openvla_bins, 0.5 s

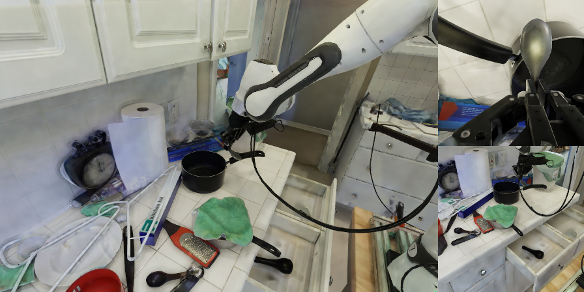R 34 3 841, -29 74 60, -69 28 -67, 9. Camera 598, 6 -85 -52

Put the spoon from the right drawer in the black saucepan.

87 134 124 131 121 124 1
